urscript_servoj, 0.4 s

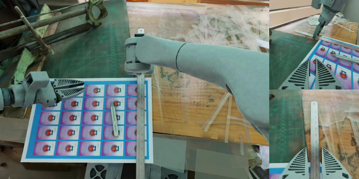R joints 24 -8 -127 -71 157 -17 -43, 623 12 20, 37 4 -93, 10 -100 0, 46. L joints 84 66 2 -104 -39 18 -42, 500 223 67, 46 -66 -59, -82 -57 0, 17. Camera 206 -48 802, 38 8 -92, 12 -99 -4
servoj([0.4204, -0.1466, -2.2128, -1.2447, 2.7315, -0.2954, -0.7497]) # right
rq_move(158) # right
servoj([1.4670, 1.1553, 0.0354, -1.8234, -0.6789, 0.3066, -0.7412]) # left
rq_move(218) # left

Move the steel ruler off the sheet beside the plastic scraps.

servoj([0.4184, -0.1394, -2.2143, -1.2375, 2.7320, -0.2979, -0.7533]) # right
rq_move(255) # right
rq_move(219) # left
